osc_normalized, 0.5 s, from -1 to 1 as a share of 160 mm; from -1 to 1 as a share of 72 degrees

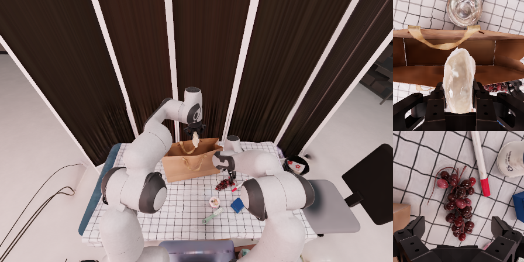R 517 -196 112, -14 -5 -99, -92 -37 15, 85. L 616 33 382, 1 -6 -100, 24 -97 6, 27. Camera -77 41 1129, 70 -1 -71, 1 -100 3

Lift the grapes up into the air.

[-0.004, 0.001, -0.031, 0.000, 0.000, 0.000, -1.00, -0.007, -0.004, 0.000, -0.002, 0.000, 0.000, 1.00]
